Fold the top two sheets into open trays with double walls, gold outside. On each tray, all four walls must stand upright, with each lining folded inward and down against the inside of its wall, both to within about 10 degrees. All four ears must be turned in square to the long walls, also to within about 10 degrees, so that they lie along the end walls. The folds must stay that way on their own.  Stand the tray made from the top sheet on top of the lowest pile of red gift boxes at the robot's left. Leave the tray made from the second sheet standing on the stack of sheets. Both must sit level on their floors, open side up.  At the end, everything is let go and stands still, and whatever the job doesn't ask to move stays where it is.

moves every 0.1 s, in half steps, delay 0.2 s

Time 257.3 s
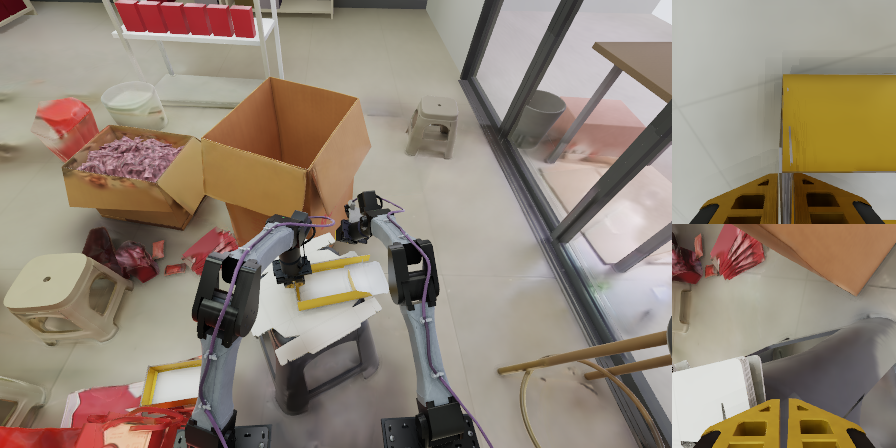C551 R504715408443577530582554518000 L471707357501600494598500522003

R506532487493502496500
R505526489492500498500
R503516490
R502510492
R499502496
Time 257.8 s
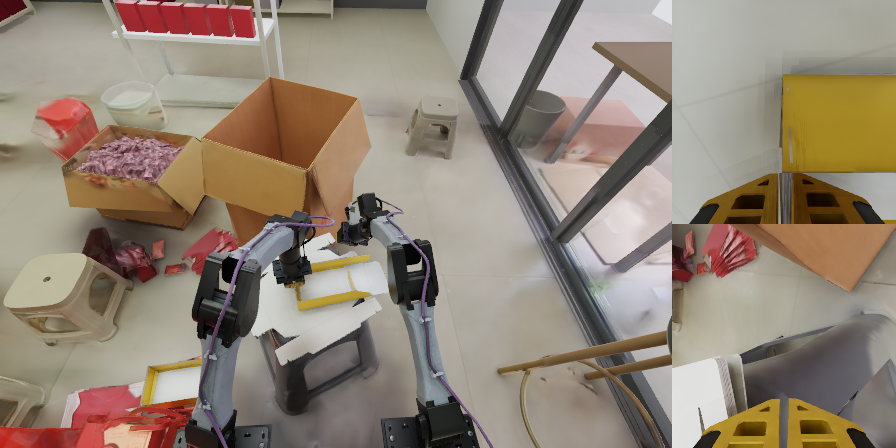C551 R504719407445579528584553516000 L471707357501600494598500522003

hold
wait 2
R555500477487496473500
R612504454472494448500
R633436467486496433500
R634376477505496428500
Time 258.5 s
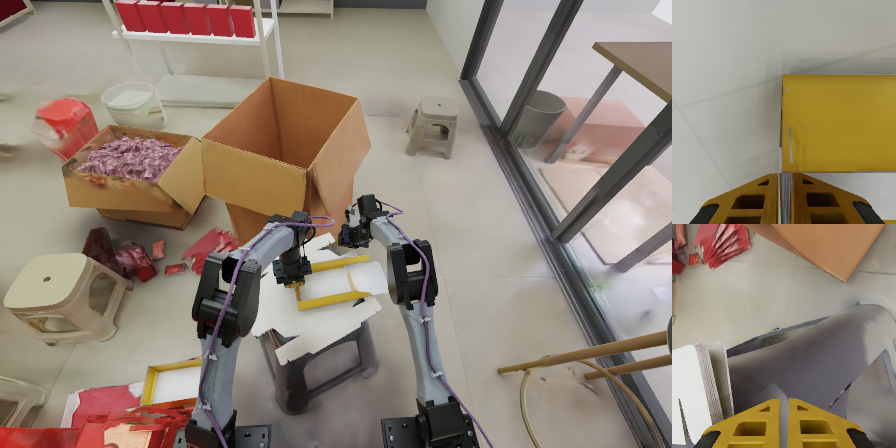C551 R508720404452585522587546516000 L471707357501600494598500522003

R600390453509496429500
R563392437512494433500
R520432425505492447500
R487480423497492462500
R488498450497496476500
